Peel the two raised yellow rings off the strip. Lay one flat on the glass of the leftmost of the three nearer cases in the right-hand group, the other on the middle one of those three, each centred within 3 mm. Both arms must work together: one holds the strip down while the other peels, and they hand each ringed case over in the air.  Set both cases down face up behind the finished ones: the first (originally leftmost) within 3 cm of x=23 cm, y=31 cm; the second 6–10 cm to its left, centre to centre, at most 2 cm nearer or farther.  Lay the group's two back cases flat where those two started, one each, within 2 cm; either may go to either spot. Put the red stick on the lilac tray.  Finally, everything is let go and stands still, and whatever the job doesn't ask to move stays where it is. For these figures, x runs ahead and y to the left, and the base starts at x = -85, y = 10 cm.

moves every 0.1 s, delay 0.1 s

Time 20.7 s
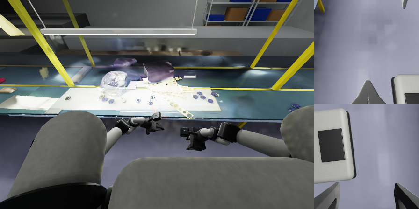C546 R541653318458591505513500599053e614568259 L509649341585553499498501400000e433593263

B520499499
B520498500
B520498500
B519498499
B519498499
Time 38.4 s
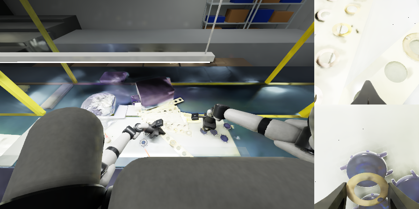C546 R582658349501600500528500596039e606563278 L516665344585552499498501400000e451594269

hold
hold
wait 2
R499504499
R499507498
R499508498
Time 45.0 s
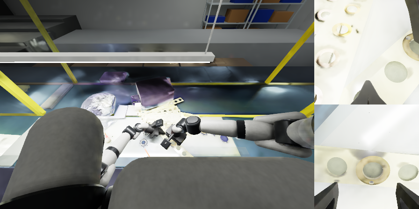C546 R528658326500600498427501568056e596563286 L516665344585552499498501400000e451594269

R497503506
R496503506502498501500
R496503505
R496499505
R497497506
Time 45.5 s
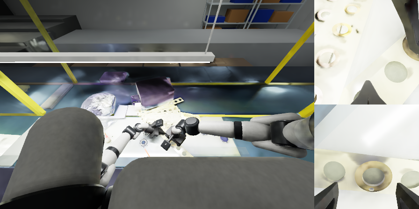C546 R528661326501600498426502567056e595565286 L516665344585552499498501400000e451594269

R497495507
R497496506
R498496506
R498496506
R498496505
R499497504
R499498503
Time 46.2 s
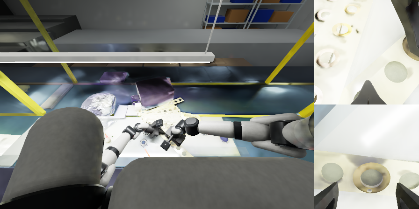C546 R527661326500600499425501566056e594565286 L516665344585552499498501400000e451594269

R500498502
R500498502
R500499502
R501499502
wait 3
R500504501
R500508502
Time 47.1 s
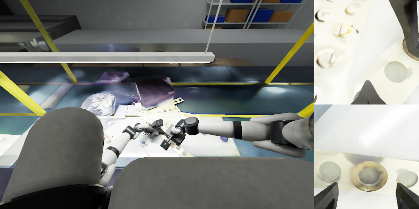C546 R527661327500600499425500566056e594565286 L516665344585552499498501400000e451594269

R500509502
R499505499
R498506496
R498508497
R499509497
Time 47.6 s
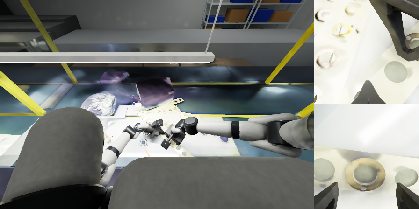C546 R528663329500600500425500566056e593566287 L516665344585552499498501400000e451594269

R499508496
R499507497
R498505497
R498503497
R499501497
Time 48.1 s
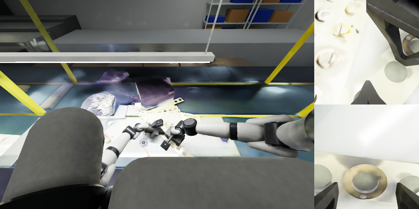C546 R527666329500600500425500566056e592567287 L516665344585552499498501400000e451594269

R499502497
R500502497
R499501498
hold
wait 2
R500500500500500499480
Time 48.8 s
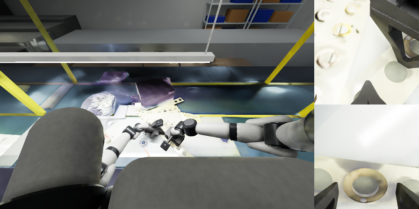C546 R527666328500600500425500566056e592568286 L516665344585552499498501400000e451594269

R501500500500500499480
R500499499500500500488
hold
hold
hold
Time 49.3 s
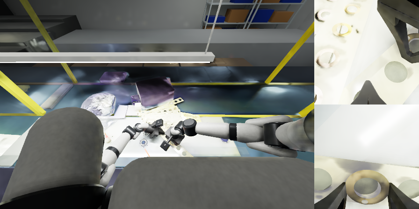C546 R527666328500600500425500566040e592568286 L516665344585552499498501400000e451594269

R500497500500500500507
R500494500
R500489500
R503488500
R509477502500503499500
R513468502499506499500
R512476503500504499500
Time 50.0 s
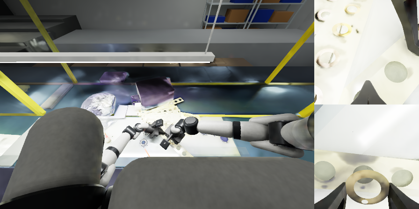C546 R527659328499600500426499567040e595565286 L516665344585552499498501400000e451594269

R521491507500510498500 L501497500
R530498508499517499500 L502494501
R537499508499520499500 L503491501
R536500507500520500500 L504488502
R532501506500519500500 L500475501501502499526
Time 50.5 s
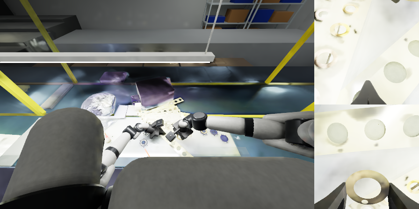C546 R539655332500600500444500583040e601560284 L516665343584554498498500400000e450594268

R531500506499519500500 L497461501502504499526
R521500504499513500500 L496466502502504500520
R522500504500513500500 L490482493503510503500
R526500505500517501500 L485491485504516505500
R534499507500520500500 L481490483505519505500
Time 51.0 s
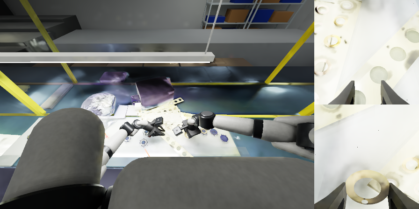C546 R551655335500600500469500595040e605560280 L513657338582556490488500401025e443591266

R537500507499520499500 L481488486506519505500
R533500506499519500500 L481488486506520505500
R533500507500520500500 L481489484506520505500
R535501506500520500500 L481490485506520506500
R535502505499520500500 L480491484506520506500
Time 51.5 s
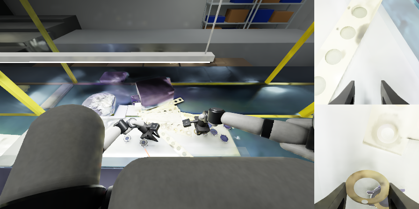C546 R567654340500600501503499600040e608560276 L503657327569565469457502410025e437585268

R535502505499520500500 L482489484506520505500
R534501505499520500500 L481489485505520505500
R534501506499520500500 L481490484505520505500e488477512
R534501506499520499500 L481491485506520505500e487475513
R531501505499518499500 L481494492506516505500
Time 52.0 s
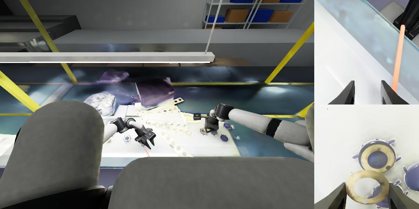C546 R584654344500600500537500593040e610561274 L494656315548574452429501430025e432579270

R524501504499515500500 L484496498504511504500
R518501503500513501500 L491497496503509502500
R508501501500507501500 L496497498502506500500e498487509
R507504500499505501500 L498501502502503500500e501489511
R507506501499505501500 L499502509
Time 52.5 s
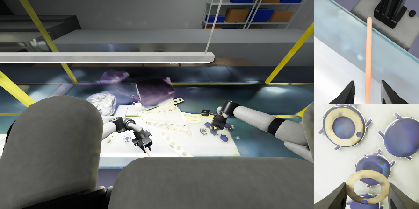C546 R595654346501600500555499583040e610562274 L488658310536578448419498442025e430575272

R508505502500506500500 L500502509
R505504501500505501500 L505501507502501498500
R503503501500504501500 L504499507502501498500
R502505500 L504497505e503494508
R499506500 L504495504e501492508
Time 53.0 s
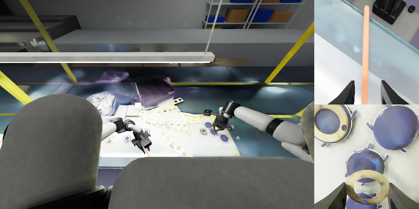C546 R599656347501600500561500579040e609564274 L487661311534579449419498442025e431575274

R498508500 L503493506
R499505500 L503491510502501498500
R499502501 L503492508
R500499502 L503495505
R500499502 L502497503
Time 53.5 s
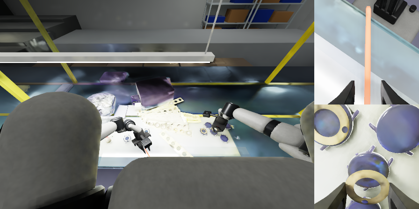C546 R598659346500600499562501578040e608566274 L488661311535579449418499443025e432573275

R500499502 L501498501
R500499502
hold
hold
hold
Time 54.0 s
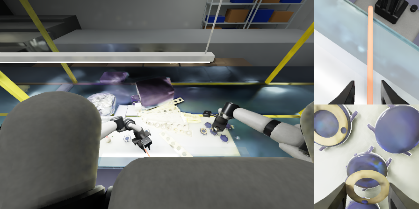C546 R598659347500600500562500578040e608566274 L488660312535579450418500443025e432573276

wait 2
R500505499 L497505501
R501508499 L496509501500501500500
R501508498 L496509501
R500507498 L498508499
R500506500 L498508498
R500506500 L498509497
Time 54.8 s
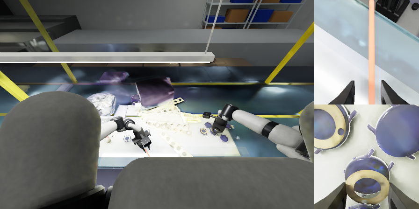C546 R599662346500600500562500578040e607567274 L487663314536579450418501443025e434575277

R500506499 L499508497e504500504
R500505500 L500507497e504499505
R500503500 L499505499
L499504501
L499503500
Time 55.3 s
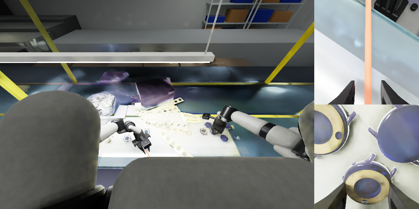C546 R599664346500600500562500578040e606569274 L487666312535578449417500444025e436575278

L499502500
hold
hold
L498502500
L498502500
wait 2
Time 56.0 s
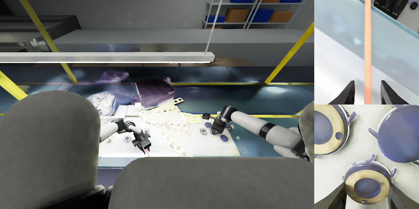C546 R599664346500600500562500578040e606569274 L487666313535579449417500444025e436575278

hold
R501500500
R501502500
R501502500
R499503499
R499503499
R499502499
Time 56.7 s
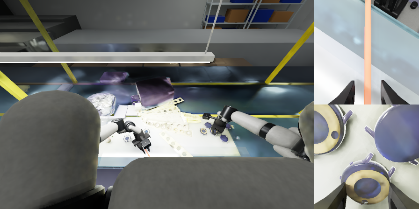C546 R599665347500600500562500578040e606569275 L487666313535579449417500444025e436575278

R499502498
R499502498
R499502498
R499502498
R499502498
R499502498
R499500498
R499497498
R498496498
R498496498
R501499497
R501502496
R501504497
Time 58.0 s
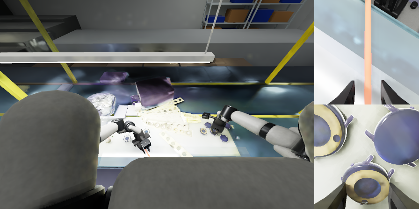C546 R598664347500600501561499579040e606569274 L487666313535579449417500444025e436575278

R500503498
R500502498
R500502498
R500502498
R500502498
R500502498
R501501498
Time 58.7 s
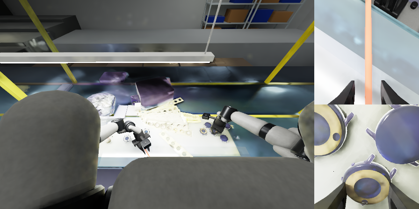C546 R598665347500600501562499579040e606569274 L487666313535579449417500444025e436575278

R501502498
R501501498
R501501497
R501500497
R501500497499501500518 L500500500500500499495
R501500497499500500518 L500500500500500499495
R500500497499500500513 L501500500500500500492
R500500497 L501500500500500500492
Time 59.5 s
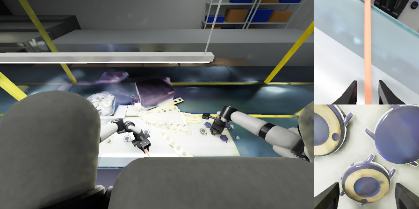C546 R598665347500600501562499579055e606569274 L486666313535579449417501444020e436576278

R499500498 L501500500500500500492
R500500498 L502500500500500500494
L501500500500500500495
L500500500500500500495
L499500500500500501495
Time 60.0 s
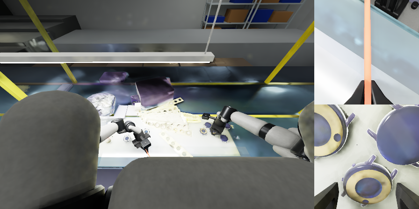C546 R598665347500600500562500579056e606569274 L487666313535579449417501444006e436576278

L499500500500500501495
L499500500500500500495
L499499501500500500506
R500493500 L500495499
R500487501 L500490499
R499475502501501501500 L499472501
R499468503503502501500 L498456504500499500500
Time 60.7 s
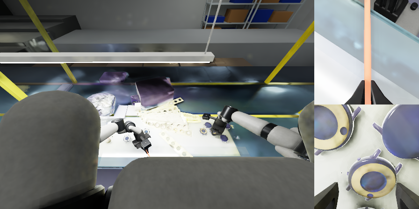C546 R598663345500600499562501578056e608568273 L488664311535578448417501444006e434574277

R498474506508507502500 L490462512501492501500
R497486507513511504500 L483478515501486502500
R494497501513513506500 L480492513500482502500
R491506492511513506500 L483496513499481501500
R489505494512513506500 L485497514499481500500
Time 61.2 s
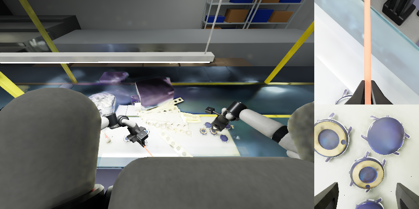C546 R595653348493598517574494567056e612570265 L482653317543579457429500429006e425564275

R490501498513513506500 L484497515500480500500
R490501498513514507500 L484496515500480500500
R487503497513513507500 L484496514500481500500
R487503497513513507500 L484496514500481500500
R487501499514514508500 L484496515500480500500
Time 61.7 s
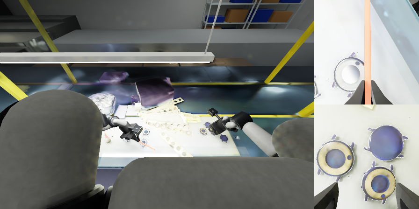C546 R591654347491591540588489546056e607584250 L474653325554580473457499410006e421560271

R488498501515514508500 L484497515500480500500
R488498501514514507500 L484497515500481500500
R489498501514514507500 L485496515499481500500
R491497502515514507500 L485496515500480500500
R492496501515515507500 L484496516500480500500
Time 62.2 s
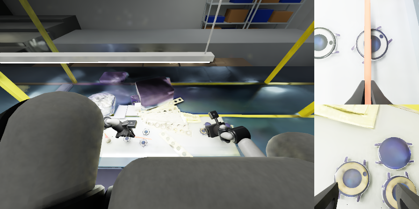C546 R585654347492577563597492522056e594596236 L466652332559580493491498400006e418557268

R493497500514515507500 L483497514500481500500
R495501501512513506500 L484496515500481500500
R498505502510510504500 L485496515500481500500
R501514501505506501500 L485496515500480500500
R501521499502503500500 L484496515500480500500
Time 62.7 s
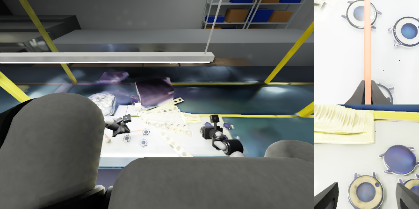C546 R581655347498563578600500502056e581602228 L458652340557581514525499403006e416554266

R503512501 L484496515499481500500
R503501503e490503501 L484497515500481500500
R502495504e490503500 L485496516500481500500
R501495503 L485497515500481500500
R504498501 L485496515500481500500
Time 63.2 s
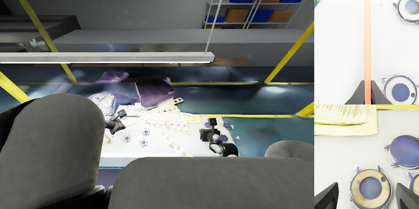C546 R580660347499562579600501501056e577604228 L449651348548582532557499418006e416553265

R504499501 L486497515500480499500
R504498501 L487497515500480499500
R503498501 L487498515500481499500
L487498515500481499500
L484499515499480500500
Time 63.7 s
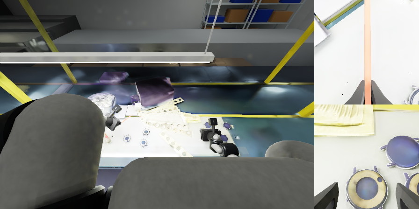C546 R581659347500562579600500501056e577604228 L440650356534582547581500442006e416555266

L484499514499480500500
Re494501500 L486498515500481500500
Re494502500 L486498517500481500500
L486500517500481499500
R498500499 L490503523500483499500
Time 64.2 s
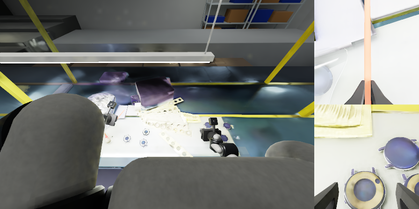C546 R581659348500561579600500500056e576604228 L431650363515582555596501473006e419559269

L494506529500486499500
L502509534501490498500
L506507538502494499500e530521527
L507506532501496499500
L510507526500497497500
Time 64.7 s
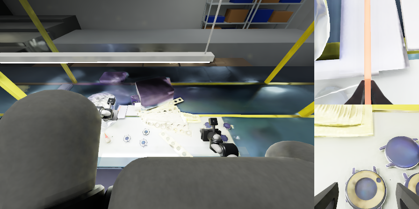C546 R581659347500562579600500500056e576604228 L426656376502582557600502493006e429568278

L508508521500498498500
L506506518
L507503516502499498500
L506498514503499498500
L504498510
